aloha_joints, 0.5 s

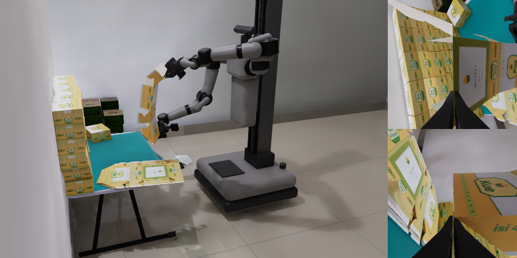R joints -4 3 5 -70 -100 -69 19, 545 -28 126, 45 89 -1, 17 -8 98, 1. L joints -84 68 -72 -114 12 -8 -29, 521 68 466, 51 -64 -58, -56 27 -78, 1. Torso joints 266. Base. Camera 1040 1728 824, -35 -87 -34, -93 38 0
[-1.461, 1.181, -1.253, -1.981, 0.204, -0.136, -0.504, 0.01, -0.065, 0.057, 0.087, -1.219, -1.751, -1.196, 0.334, 0.01, 0.266, 0.000, 0.000, 0.000]

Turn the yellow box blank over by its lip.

[-1.474, 1.181, -1.239, -1.979, 0.219, -0.139, -0.525, 0.00, -0.053, 0.084, 0.057, -1.278, -1.748, -1.169, 0.339, 0.00, 0.256, 0.000, 0.000, 0.000]
